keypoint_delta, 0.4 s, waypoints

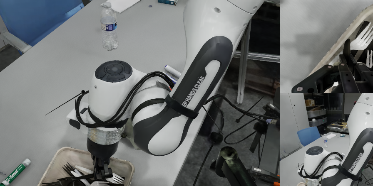R -111 706 415, -18 98 -6, 33 0 -94, 11. Camera 732, 0 70 71, 100 0 0

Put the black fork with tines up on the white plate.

R506453505504500489496500511
